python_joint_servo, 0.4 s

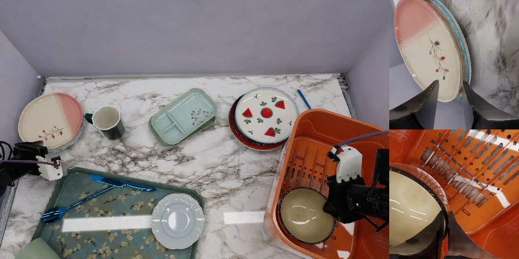R joints -12 78 64 -56 -15 -24, 269 -329 140, 37 19 -91, 28 -96 -9, 6. L joints 26 112 67 -7 36 111, 465 462 52, 69 -30 -65, -69 0 -73, 32. Camera 159 -2 772, 45 -1 -89, -1 -100 0
right.servo_j([-0.215, 1.359, 1.113, -0.979, -0.269, -0.425])
right.gripper.move(0.006)
left.servo_j([0.461, 1.963, 1.174, -0.118, 0.632, 1.931])
left.gripper.move(0.032)

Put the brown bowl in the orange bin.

right.servo_j([-0.216, 1.404, 1.053, -0.938, -0.278, -0.442])
right.gripper.move(0.000)
left.gripper.move(0.031)
